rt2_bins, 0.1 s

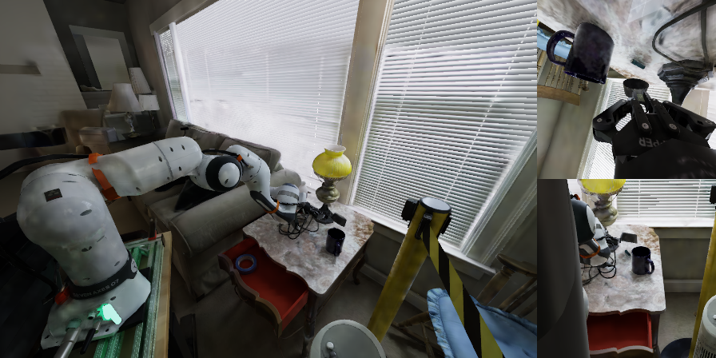R 851 177 110, 85 -30 -44, 23 95 -20, 20. Camera 254 -460 744, 35 82 -45, 92 -39 0

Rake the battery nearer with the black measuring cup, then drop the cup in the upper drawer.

0 128 128 128 128 128 128 255
